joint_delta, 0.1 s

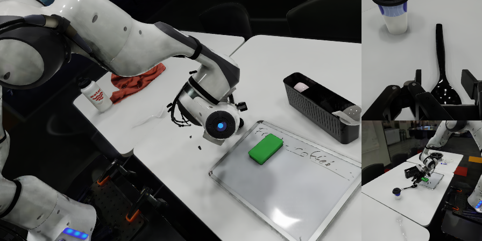R joints -28 47 8 -111 90 137 27, 619 -84 84, 54 59 -60, 73 -68 0, 58. Camera 211 -624 681, 30 72 -63, 66 -63 -41

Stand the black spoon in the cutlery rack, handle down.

R507512493517500532521501
